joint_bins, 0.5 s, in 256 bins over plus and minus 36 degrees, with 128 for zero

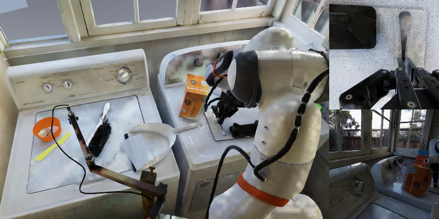R joints 12 22 -8 -120 10 129 -24, 521 54 37, -22 8 -97, -33 93 15, 6. Camera -222 207 869, 67 11 -73, 17 -98 2

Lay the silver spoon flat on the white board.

127 131 129 128 128 131 127 9
